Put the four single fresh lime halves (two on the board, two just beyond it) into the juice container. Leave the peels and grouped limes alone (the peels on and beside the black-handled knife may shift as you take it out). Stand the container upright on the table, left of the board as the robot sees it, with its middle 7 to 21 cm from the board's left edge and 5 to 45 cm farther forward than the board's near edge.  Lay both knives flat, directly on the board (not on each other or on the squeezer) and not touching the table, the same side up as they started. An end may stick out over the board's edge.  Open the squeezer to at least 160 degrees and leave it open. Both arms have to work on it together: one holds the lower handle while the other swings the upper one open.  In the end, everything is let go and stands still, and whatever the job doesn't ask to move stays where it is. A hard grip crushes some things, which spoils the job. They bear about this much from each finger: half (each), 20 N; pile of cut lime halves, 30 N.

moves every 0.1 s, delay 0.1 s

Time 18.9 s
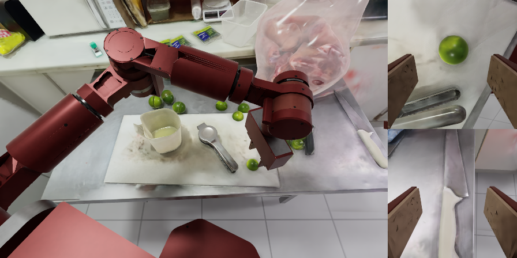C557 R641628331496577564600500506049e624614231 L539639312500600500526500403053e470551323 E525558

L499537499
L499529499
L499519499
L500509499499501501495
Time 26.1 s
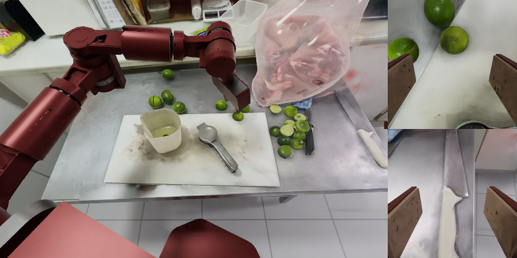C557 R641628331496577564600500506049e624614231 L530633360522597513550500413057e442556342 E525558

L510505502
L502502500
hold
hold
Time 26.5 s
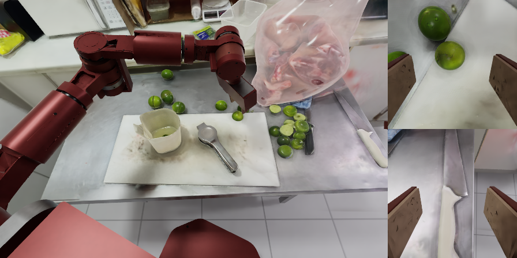C557 R641628331496577564600500506049e624614231 L532634361522597514550501414057e445558341 E525558

L499510501500499499500
L498519501
L500529503
L504537504
L504529503
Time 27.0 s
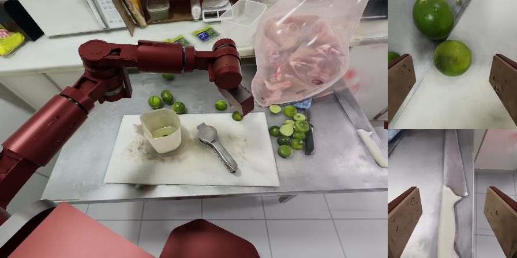C557 R641628331496577564600500506049e624614231 L532646363523596514551500414057e446563340 E525558

L503518501
L501508500499500500495
L500502499499500500495
L500500500500500500491
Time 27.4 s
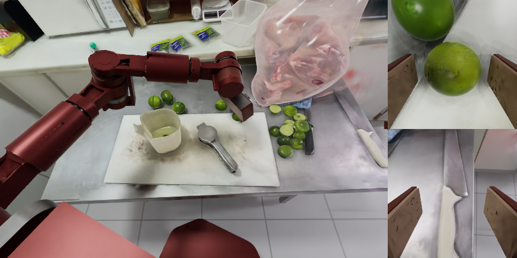C557 R641628331496577564600500506049e624614231 L533651363523596513551500414053e448567339 E525558

L500500500500500500491
L500501500500500500491
L500501500500500500491
L500500500500500500491
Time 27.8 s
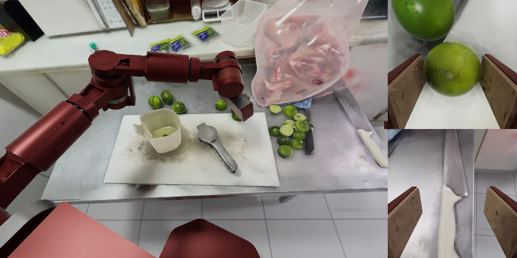C557 R641628331496577564600500506049e624614231 L533651363523596513551500414038e448567339 E525558

L500500500500500500491
L500500500500500500491
L500500500500500500495
L500500500500500500495
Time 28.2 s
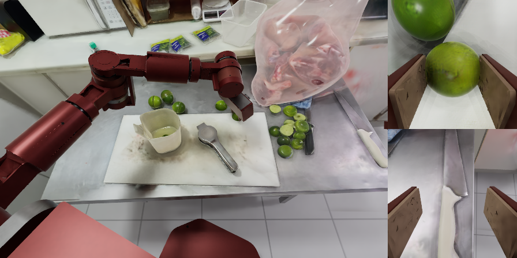C557 R641628331496577564600500506049e624614231 L533651363523596513551500414037e447567339 E525558

L498491499500501500495
L496483498500501501506
L490467496500501501500
L486453493499502501500
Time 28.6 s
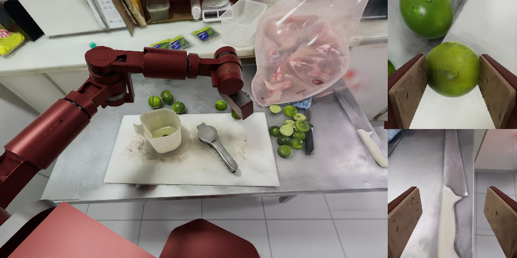C557 R641628331496577564600500506049e624614231 L531643361522597513549500413037e444562340 E525558

L471449489498504504500
L457449485498505506500
L446459482498506507500
L440469481497507507500
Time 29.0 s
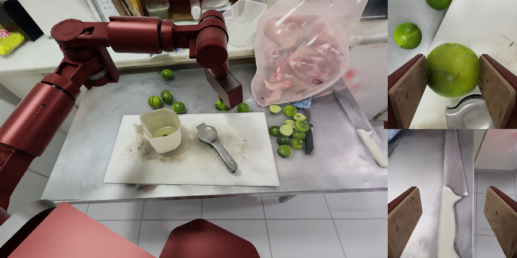C557 R641628331496577564600500506049e624614231 L514622355515598508543501410037e431551345 E525558

L437475481497507507500
L435480480497507506500
L432489480497506506500
L432496480498505505500
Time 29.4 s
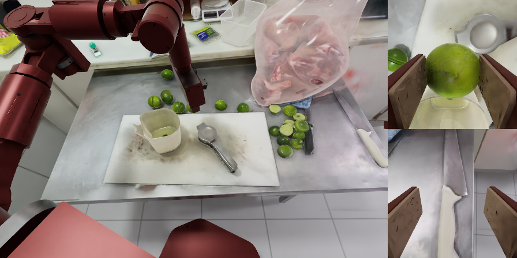C557 R641628331496577564600500506049e624614231 L485614346505600502533500406037e411546347 E525558

L442505482499503504500
L453512485499503503500
L470529491
L484544495
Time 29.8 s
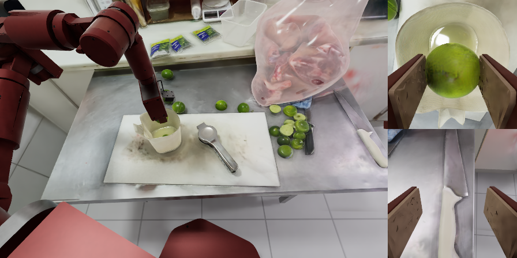C557 R641628331496577564600500506049e624614231 L465620340501600501529501404037e395551346 E525558

L493546497
L498543500
L499531500
L499520499e501521498
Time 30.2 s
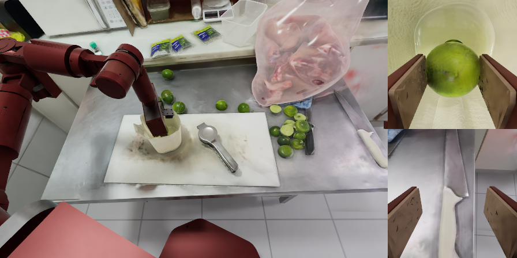C557 R641628331496577564600500506049e624614231 L463638339501600501528500404037e392560345 E525558

L500510499e501515499
L500503499
hold
hold
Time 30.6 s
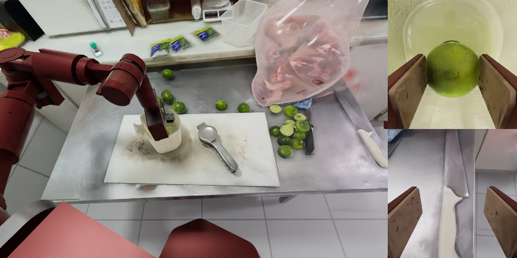C557 R641628331496577564600500506049e624614231 L463640339501600500529500404037e392564345 E525558

L500500500499500501514
L500500500499500501510
hold
hold
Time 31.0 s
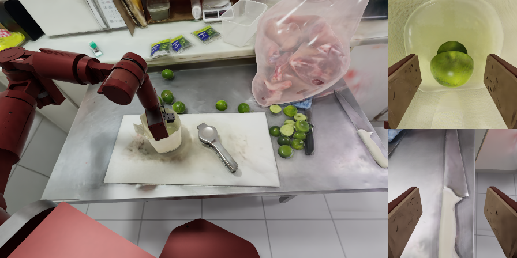C557 R641628331496577564600500506049e624614231 L463640339501600500529500404047e392564345 E525558

hold
hold
L500492500
L500483500
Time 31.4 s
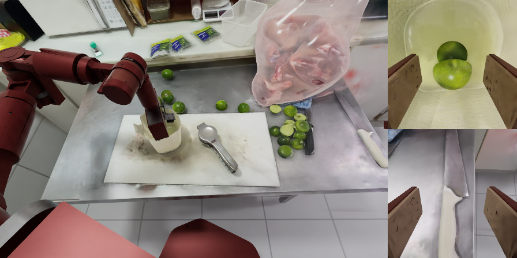C557 R641628331496577564600500506049e624614231 L463639339500600500529500404047e392562345 E525558

L500467500
L500454500
L507454503502498498500e505482502
L512459504502496497500e508486502
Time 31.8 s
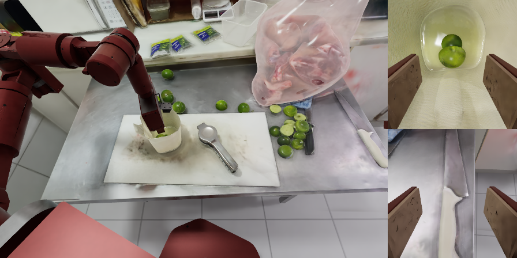C557 R641628331496577564600500506049e624614231 L464622340502600501530501405047e394556346 E525558

L523474508504492496500
L532488511506488494500
L541497514508485492516
L547502517509482491516
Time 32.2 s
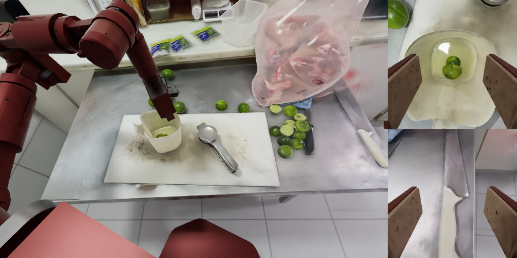C557 R641628331496577564600500506049e624614231 L477615344510599511547505412059e401552347 E525558

L549508517508483491500
L550513517508484491500
L551519517508484492500e541518499
L551523516508485493500e544520496
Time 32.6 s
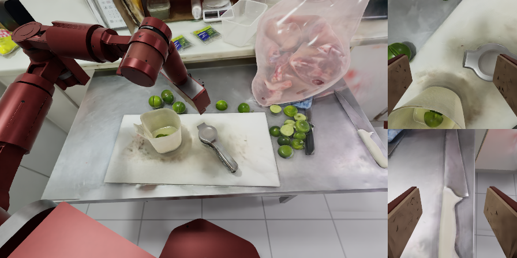C557 R641628331496577564600500506049e624614231 L499619353518595527570507429063e417555347 E525558

L551524516508486493500
L552524516507485492500
L551524516507485492500
L551524516508486493500
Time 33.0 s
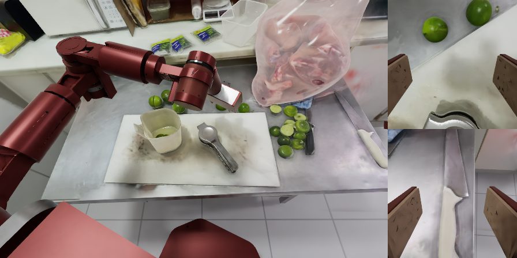C557 R641628331496577564600500506049e624614231 L522630360521588542586504449063e436563343 E525558

L543521514507487494500
L538518511505489495500
L527512509503493496500
L517508505502496497500
